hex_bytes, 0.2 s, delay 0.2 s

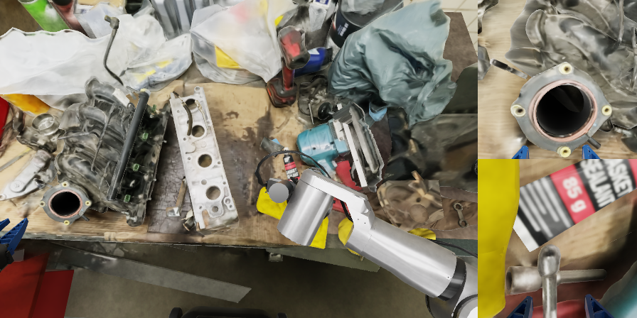R 206 698 174, 29 90 32, 13 -37 92, 31. L -423 492 55, -1 70 71, 100 0 2, 30. Camera 756, 0 94 35, 100 0 0

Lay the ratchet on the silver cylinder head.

8187FB825800800800AFC800800800800800800B3A
